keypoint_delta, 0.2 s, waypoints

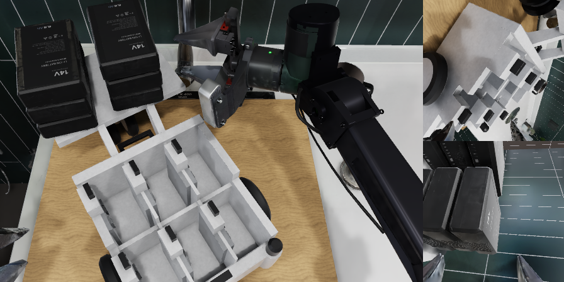R -21 396 387, -93 17 32, -15 -98 10, 59. L -234 484 120, 40 71 58, 8 -66 75, 44. Camera 753, 3 86 52, 100 -4 0

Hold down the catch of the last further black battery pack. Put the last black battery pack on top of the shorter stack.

R509524498505515481498528500 L500500499503490511500509489
